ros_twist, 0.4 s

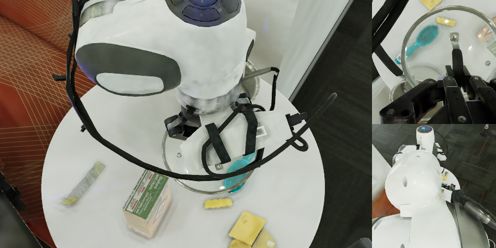R 515 -402 248, 14 4 -99, -91 39 -11, 15. Camera 253 -644 875, 34 39 -86, 75 -66 0

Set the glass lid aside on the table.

twist: {linear: {x: -0.001, y: 0.115, z: -0.004}, angular: {x: 0.01, y: 0.05, z: -0.09}}
gripper: {position: 0.000}
